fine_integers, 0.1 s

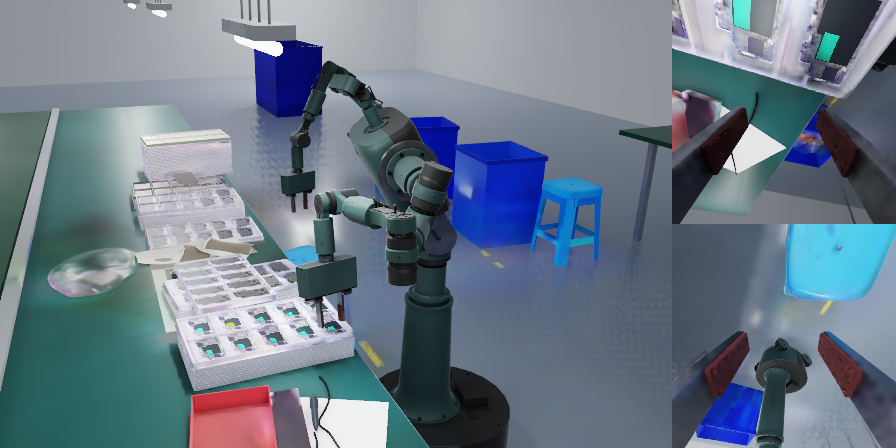R 414 -614 43, -2 8 -100, -80 -60 -4, 55. L 444 471 125, -5 19 -98, -87 -49 -5, 53. Base. Head 11 62. Camera 641 1836 871, -14 -93 -34, -99 15 0
41353,-61408,4328,-27513,13701,808,5485,44389,47069,12462,-25834,15051,2103,5311,0,0,0,1916,10812

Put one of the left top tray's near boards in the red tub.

41325,-61416,4327,-27514,13694,818,5350,44373,43581,11944,-25660,16906,971,5345,2,0,-3,1902,10800
